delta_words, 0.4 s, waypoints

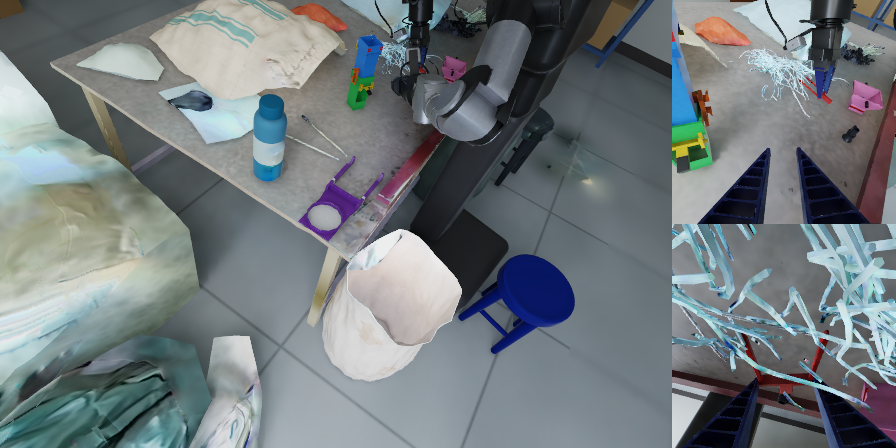R 469 791 1354, 18 91 -37, 53 23 82, 56. L 356 699 1106, 2 37 93, 97 -25 8, 28. Camera 868, 14 81 57, 99 -17 0

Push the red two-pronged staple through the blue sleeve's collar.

R left 54 up 15 near 87 tipnear 7 cw 24 close 41 L right 42 down 5 away 36 tipaway 6 cw 5 tipleft 21 close 1
